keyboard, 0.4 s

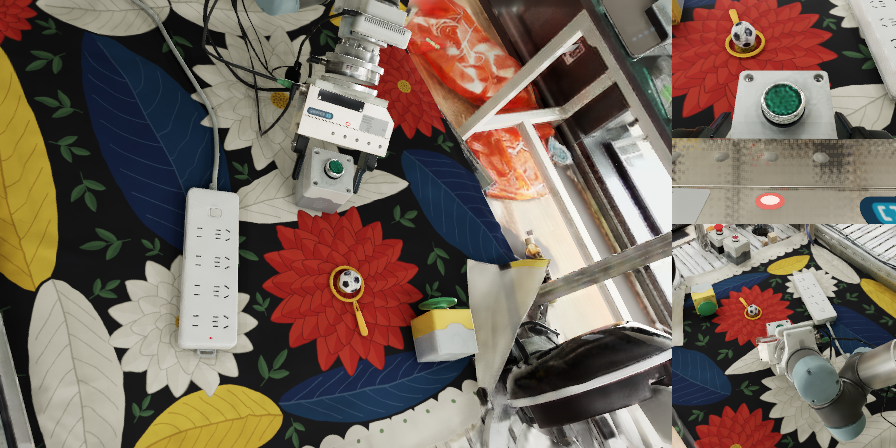R 288 719 438, -1 64 -77, -100 0 2, 91. Camera 760, 36 83 43, 92 -39 0

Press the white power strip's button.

> a4 r48 w11 i1 q1 j1
